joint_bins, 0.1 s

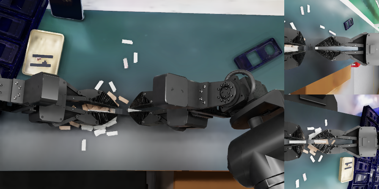R joints 21 -50 4 -107 3 2 67, 272 -234 54, 3 64 -76, 100 -4 1, 5. L joints -29 23 -74 -91 17 19 -26, 273 -190 38, -4 -84 -54, -100 4 0, 9. Camera 156 -209 850, 18 -5 -98, 1 -100 5

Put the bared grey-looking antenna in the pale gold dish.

128 128 130 121 133 136 126 0 127 131 129 125 129 129 127 9
